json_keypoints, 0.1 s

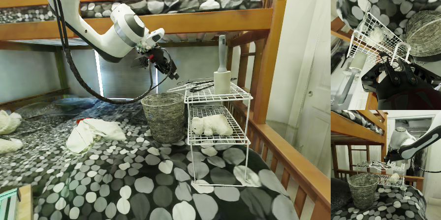R 718 116 422, 65 -18 -74, 15 98 -11, 37. Camera 217 -476 507, 57 76 -30, 80 -61 -1
{"arm": {"points": [640.0, 137.6, 511.2, 713.5, 87.9, 425.5, 721.9, 143.8, 419.1]}}

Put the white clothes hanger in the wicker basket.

{"arm": {"points": [633.9, 147.6, 489.0, 709.7, 100.6, 403.9, 717.1, 156.1, 398.5]}}
